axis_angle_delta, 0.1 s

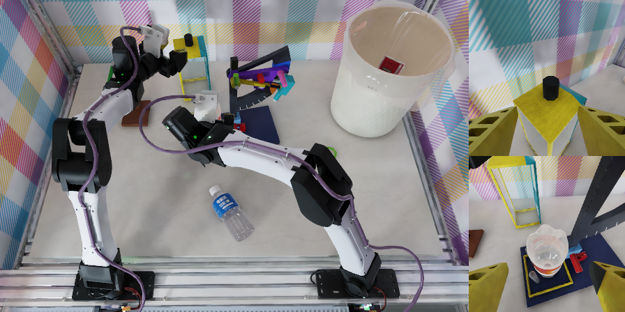R 409 67 170, 86 -6 -50, -7 -100 0, 85. L 608 166 233, 81 -55 -19, -56 -83 1, 62. Camera -166 -6 948, 50 1 -87, -1 -100 -1

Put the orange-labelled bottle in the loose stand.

right position: 2.1 0.1 -1.5; rotation: 0.61 0.33 0.72 0.3; gripper: 8.5
left position: 0.0 0.0 0.0; gripper: 6.3
